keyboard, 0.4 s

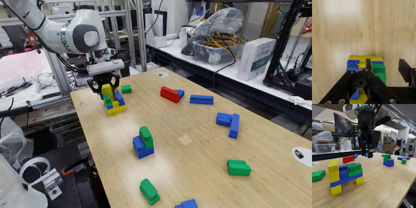R -243 372 643, 0 100 -2, -88 -1 -47, 51. Camera 508, -3 56 83, 100 5 0

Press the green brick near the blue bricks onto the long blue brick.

> d28 r2 s46 q1
